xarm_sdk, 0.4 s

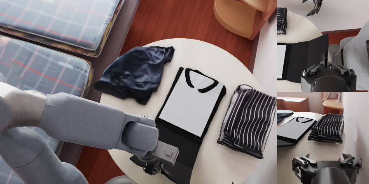R 299 -329 110, 78 22 -58, 27 -96 0, 103. L 192 5 261, -9 -31 -95, -100 2 9, 9. Camera 93 42 1187, 33 15 -93, 42 -91 0
right.set_servo_cartesian([298.7, -328.7, 109.8, 179.5, -54.3, 16.2])
right.set_gripper_position(850)
left.set_servo_cartesian([191.7, 5.4, 260.7, 174.6, -17.9, -89.5])
left.set_gripper_position(78)

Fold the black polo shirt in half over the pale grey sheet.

left.set_servo_cartesian([197.0, 4.7, 300.6, 174.0, -17.9, -89.0])
left.set_gripper_position(0)
